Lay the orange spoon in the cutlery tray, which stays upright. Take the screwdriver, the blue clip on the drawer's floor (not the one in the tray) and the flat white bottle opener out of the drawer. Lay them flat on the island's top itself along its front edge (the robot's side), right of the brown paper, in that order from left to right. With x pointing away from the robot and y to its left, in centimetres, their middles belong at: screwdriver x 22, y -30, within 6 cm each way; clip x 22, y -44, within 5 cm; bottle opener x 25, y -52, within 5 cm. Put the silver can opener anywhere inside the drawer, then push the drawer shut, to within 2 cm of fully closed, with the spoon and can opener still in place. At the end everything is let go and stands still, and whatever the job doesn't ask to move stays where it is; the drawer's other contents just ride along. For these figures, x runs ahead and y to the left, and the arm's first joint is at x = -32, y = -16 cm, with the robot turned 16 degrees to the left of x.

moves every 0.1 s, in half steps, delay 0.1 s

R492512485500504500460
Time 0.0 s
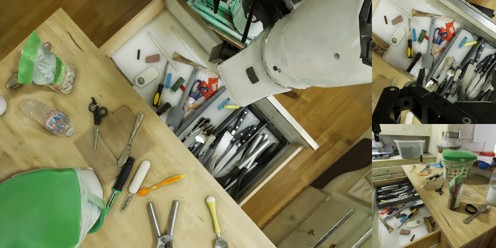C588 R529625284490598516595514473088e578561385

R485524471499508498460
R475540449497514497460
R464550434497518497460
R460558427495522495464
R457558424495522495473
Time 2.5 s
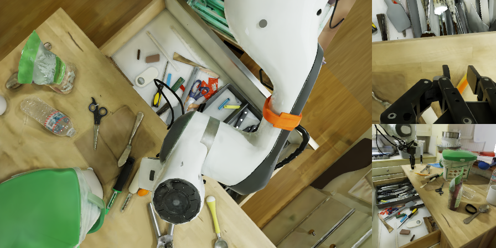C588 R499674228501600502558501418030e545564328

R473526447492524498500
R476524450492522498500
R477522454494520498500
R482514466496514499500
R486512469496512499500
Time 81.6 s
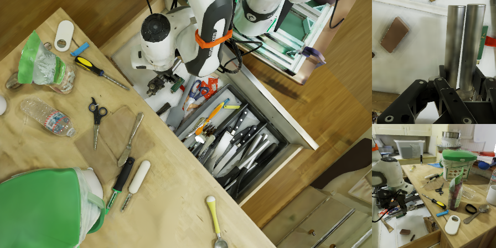C588 R480725304496600491575498434040e530565342

R446554469487500511490
R456544463485498510490
R463538463487498511490
R468526464487496509490
R470522465490494508490
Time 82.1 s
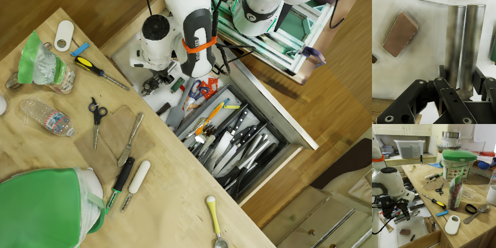C588 R475734305490599487573498431040e517572340

R472518465492494506490
R472518465495494505490
R472518465495494505490
R472520465495492505490
R474518466495492505490
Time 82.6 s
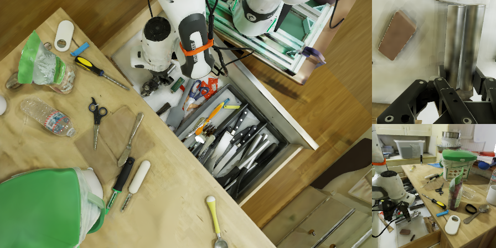C588 R474737304489598485572497431040e513576340

R476514468495492505490
R475508470496494505490
R477504471497494503490
R479504471497494503490
R479504471497494503490
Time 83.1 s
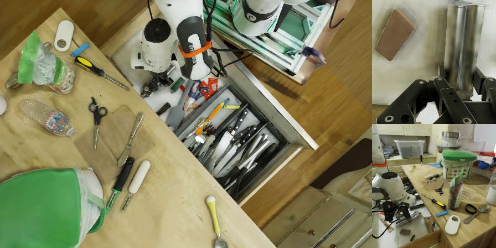C588 R473739303489598484573497431040e511578339

R482504476497494503490
R488504482
R497502489
R502502494
R504502499
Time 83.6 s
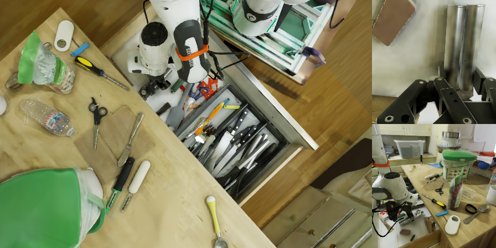C588 R470739300488598483575498433040e510579338

R504502501
R504502501
R504502501
R505486504501500498530
R508472508501500498530
